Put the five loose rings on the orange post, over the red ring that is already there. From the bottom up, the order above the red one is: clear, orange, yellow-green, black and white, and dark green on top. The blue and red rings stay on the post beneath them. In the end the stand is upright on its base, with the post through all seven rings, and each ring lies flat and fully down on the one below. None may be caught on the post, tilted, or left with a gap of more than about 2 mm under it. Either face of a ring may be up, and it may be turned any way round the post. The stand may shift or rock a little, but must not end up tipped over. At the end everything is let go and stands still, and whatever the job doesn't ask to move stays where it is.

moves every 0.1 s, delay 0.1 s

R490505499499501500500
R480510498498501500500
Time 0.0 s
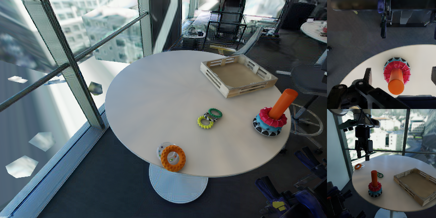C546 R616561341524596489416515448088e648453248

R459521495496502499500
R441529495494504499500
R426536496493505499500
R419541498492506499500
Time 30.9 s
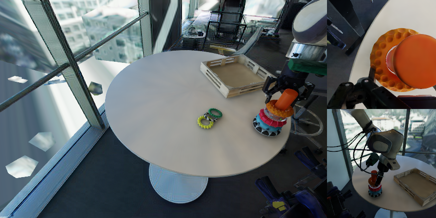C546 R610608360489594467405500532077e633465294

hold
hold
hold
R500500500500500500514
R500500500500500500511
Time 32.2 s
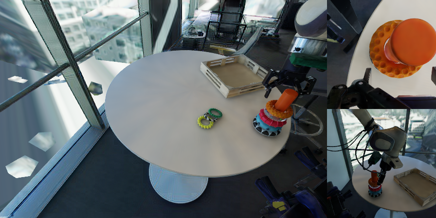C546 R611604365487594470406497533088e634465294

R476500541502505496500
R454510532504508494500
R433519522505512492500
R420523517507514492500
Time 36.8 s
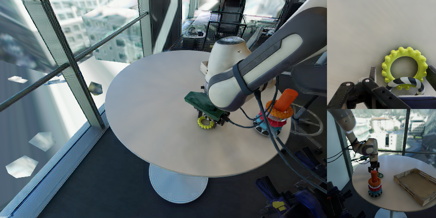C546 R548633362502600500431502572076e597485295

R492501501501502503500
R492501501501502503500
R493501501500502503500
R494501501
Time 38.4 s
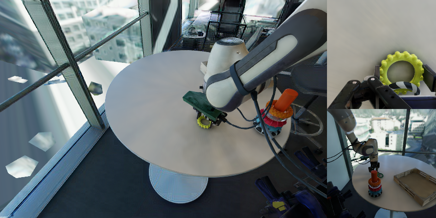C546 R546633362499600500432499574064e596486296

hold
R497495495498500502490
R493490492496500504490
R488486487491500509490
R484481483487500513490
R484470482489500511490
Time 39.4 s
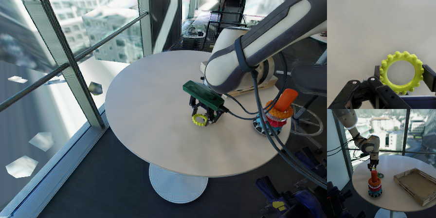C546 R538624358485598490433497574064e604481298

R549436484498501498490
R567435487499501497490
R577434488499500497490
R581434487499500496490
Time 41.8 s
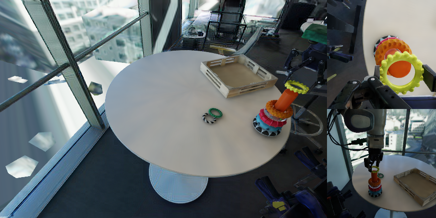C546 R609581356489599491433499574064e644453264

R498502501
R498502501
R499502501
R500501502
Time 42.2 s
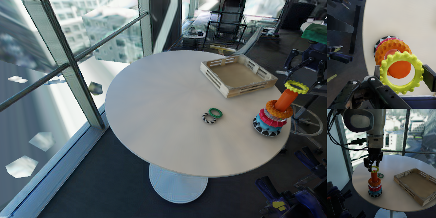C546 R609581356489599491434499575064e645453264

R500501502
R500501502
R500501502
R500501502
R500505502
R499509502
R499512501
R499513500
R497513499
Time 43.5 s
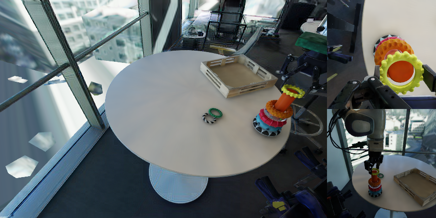C546 R609586356490599491434500575064e643454267

R496512498
R496514498501500500490
R496516499502500499490
R496518499502500498490
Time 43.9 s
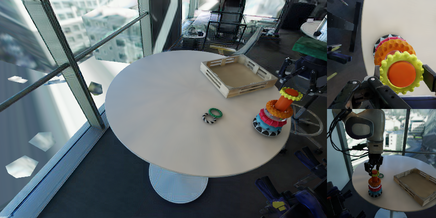C546 R609589356491599492434500575064e642454268

R497518498503500497490
R499518499503500496490
R499518499504500496490
R499518499504500496490
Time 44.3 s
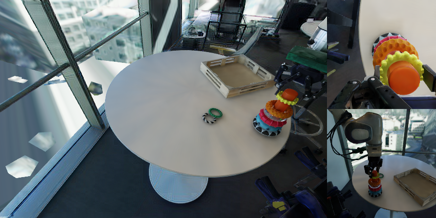C546 R608594356494600496434499575064e640455271

R499518499504500496490
R500518499503500496490
R500518499503500496490
R500513499502500498490
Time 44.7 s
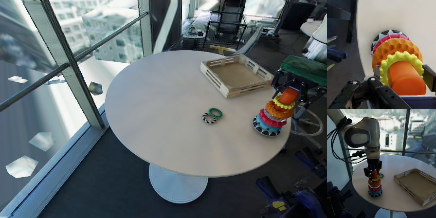C546 R609599356498600500434499575064e638455273

R499508499
R499504499
hold
hold
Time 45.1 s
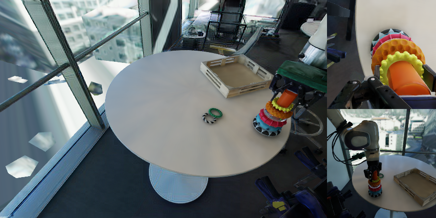C546 R609601356500600501433499575064e637456275

hold
hold
hold
hold
hold
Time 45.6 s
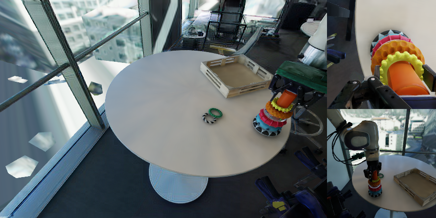C546 R608601356500600501433499575064e637456274

hold
hold
hold
hold
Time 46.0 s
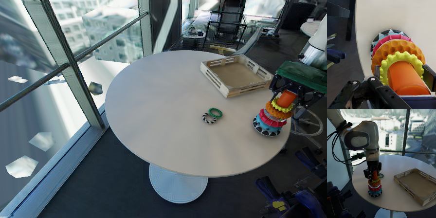C546 R608601356500600501434499575064e637456275

hold
R500500500500500500514
R500499500500500500514
R500499500500500500514
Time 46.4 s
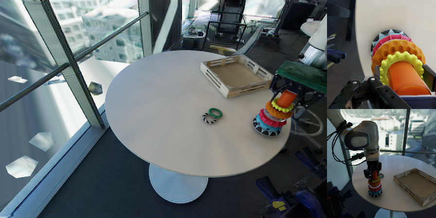C546 R608601356500600501434499575067e637456275

R500499500500500500508
R500487500
R500475500
R500455500
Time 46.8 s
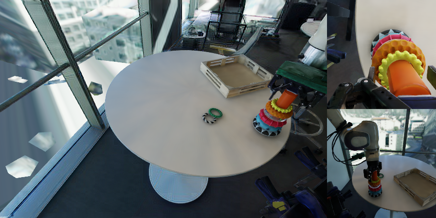C546 R608601356500600502434499575078e637456274

R500438498
R486441492
R473452486
R452483480
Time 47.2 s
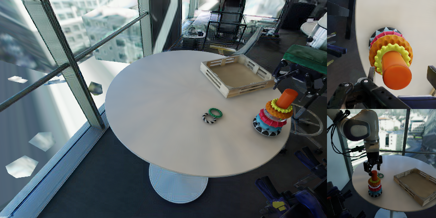C546 R606588357499600503434498575078e641454267

R438510477
R431534485497501499493
R428549497497501499493
R431560515497502500500
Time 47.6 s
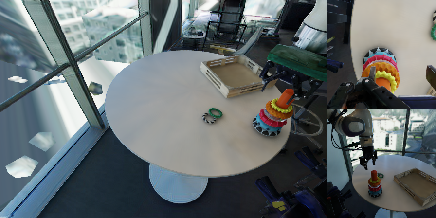C546 R590589351500600503433497574073e638454267

R433566527497502500500
R437570537497503500500
R438571542497503500500
R441568542498503500500
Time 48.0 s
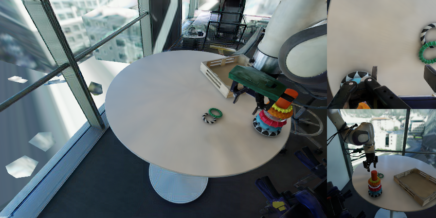C546 R573606356500600502433498575071e623462283

R443565540498502500500
R452552533
R461540526
R473523518
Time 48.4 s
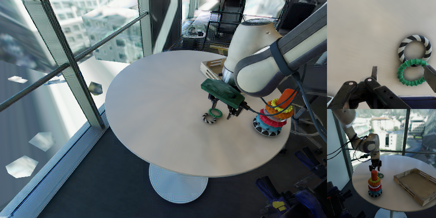C546 R559623365501600501434500575071e610476297

R482510511
R488502506
R492499502
R493498500
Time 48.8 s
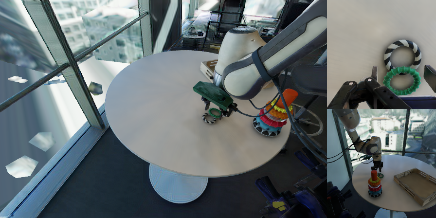C546 R555628369500600501434499575071e606482301

R496500498
R499501498
R502501499
R503501501
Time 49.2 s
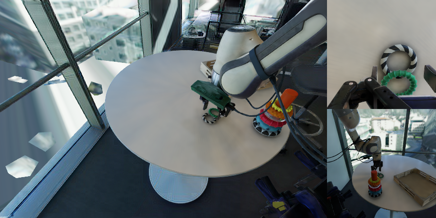C546 R553627369499600501435499576071e606482301

R503500501
hold
hold
hold
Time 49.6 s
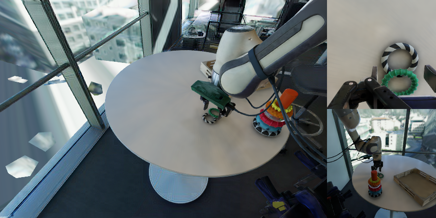C546 R554628369500600500436500576071e605482301

hold
R497505498
R494510497500498501500
R493513497
R493514498
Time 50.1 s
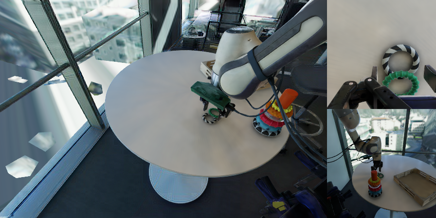C546 R553629368501600500435501576071e605483301

R493514500
R494514501
R494510503
R495507503
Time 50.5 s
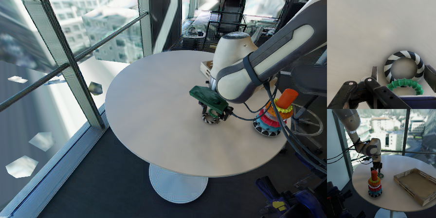C546 R553632367501600499434502575071e603485302

R495504503
R496503503
R496502503
R496501503
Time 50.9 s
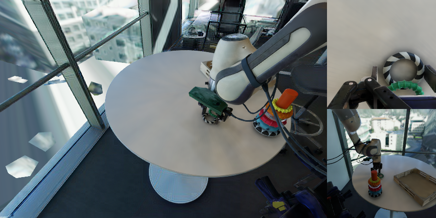C546 R553633367501600499434502575071e603486302

R497501501
R498501500
hold
hold
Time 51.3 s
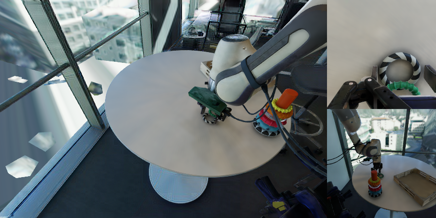C546 R552634368500600500434500575071e603486303

hold
hold
hold
hold
hold
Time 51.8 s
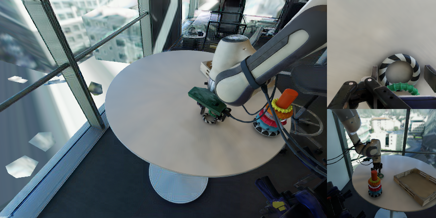C546 R551634368499600500434499575071e603486303

hold
hold
hold
hold
R500498499500499500460
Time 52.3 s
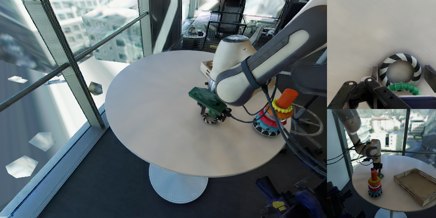C546 R552634368499600500434499575071e603486303

R500498500500499500460
R500498500500500500460
R501498500500500499460
R501498500500500499460
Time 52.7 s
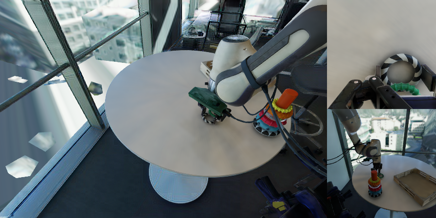C546 R551634368499600500434499575062e603486303

R501498500500500499460
R501498500
R501498500
R501498500
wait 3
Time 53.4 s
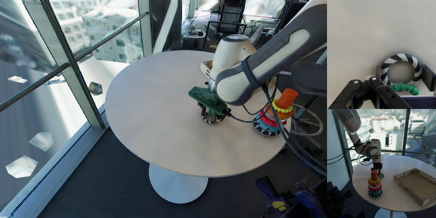C546 R551633368499600500434499575062e603486303

hold
hold
hold
hold
hold
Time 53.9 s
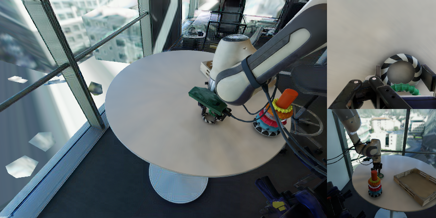C546 R552633368500600500433500575062e603486303

hold
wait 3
R495496496498501502490
R491491493497501504490
R485487488492501510490
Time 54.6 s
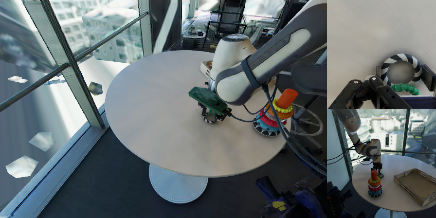C546 R552633368500600500433500574062e604486303

R481485483487501515490
R481476483488500514490
R484469485491499511490
R489460486495499508490
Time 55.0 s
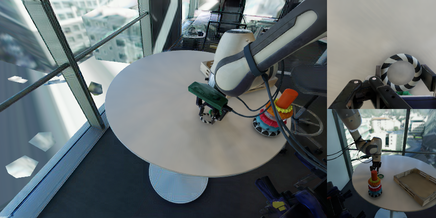C546 R547629364491599491435501576062e608483304

R493454484497499506490
R513448485498499504490
R533444487499499503490
R550440489
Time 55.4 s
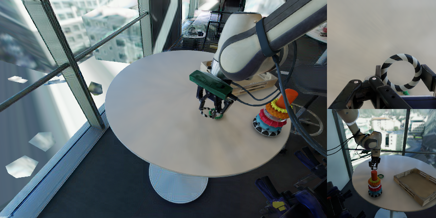C546 R546616361488599489434501575062e613476299

R560439490
R564439490500499502490
R564439489
R564443488
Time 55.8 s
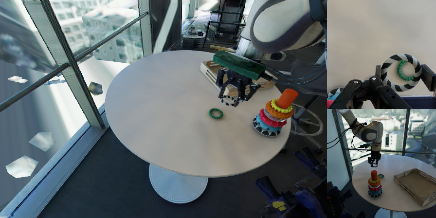C546 R563599361489599489435501576062e624464288

R565446488501498503490
R568455489501498503490
R572462490501499503490
R571480491502499502490
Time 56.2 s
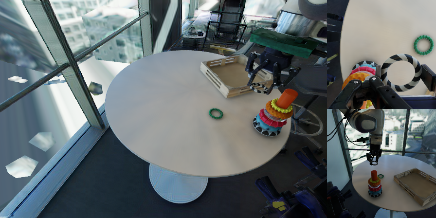C546 R584583359490599489435502576062e635456274

R569495493502498502490
R555504494502497502490
R542507497502497501490
R523505501503497501490
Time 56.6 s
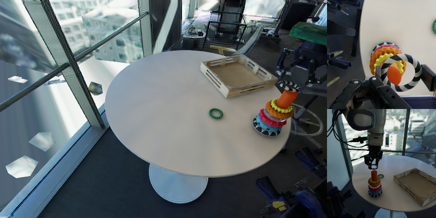C546 R604581356490599488436502576062e641454265

R510502504503497501490
R502500507504497501490
R500499509504497501490
R500499509504497501490
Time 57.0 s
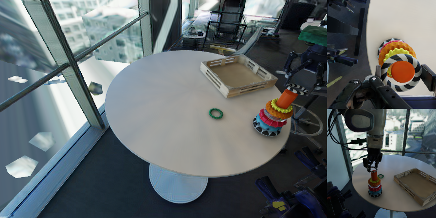C546 R609582354490599488435503576062e642453264

R500499509504498502490
R500500508503498501490
R500500505
R499500502
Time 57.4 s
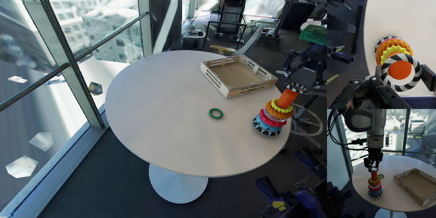C546 R609581356490599490434501575062e642453264

hold
hold
hold
hold
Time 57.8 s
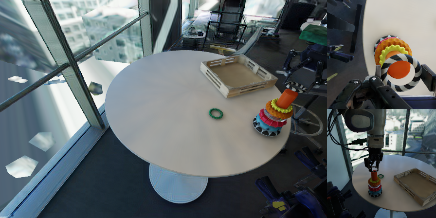C546 R609581356490599491433500574062e642453264

hold
R499504500
R499508500
R499511499
R498512500
R497513500
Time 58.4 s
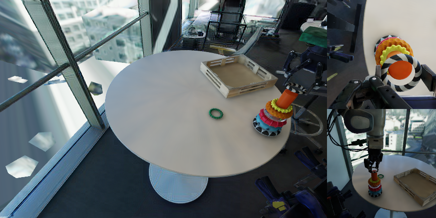C546 R609583356490599491433500575062e642453264

R496513500
R495514500
R495514501
R495515502
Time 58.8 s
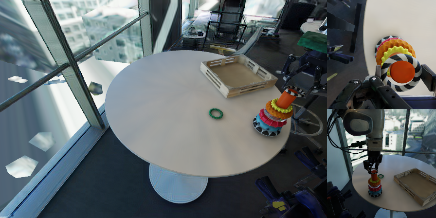C546 R609585355490599491433500575062e642454265

R496516502
R497519502501500499490
R497521502502500498490
R497522502503500496490
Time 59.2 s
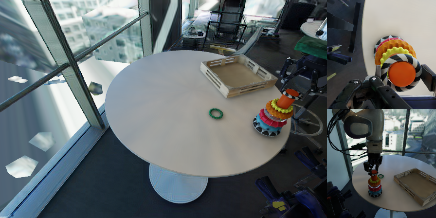C546 R609588355490599493433499575062e641454267

R498522501503501495490
R499521502503501494490
R499521502503502494490
R499521502503502494490
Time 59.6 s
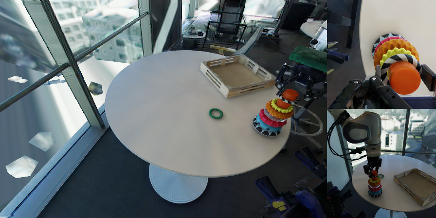C546 R609593355493600497433498574062e640454269

R499521502503502493490
R498516502502502495490
R497512501500502496490
R497508502
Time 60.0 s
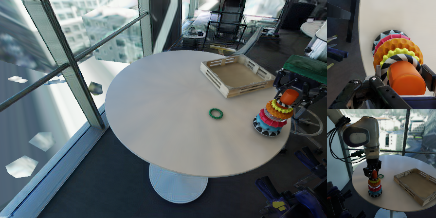C546 R609597355498600500433499574062e639455271

R497505502
R497505503
R497505503
R497504503
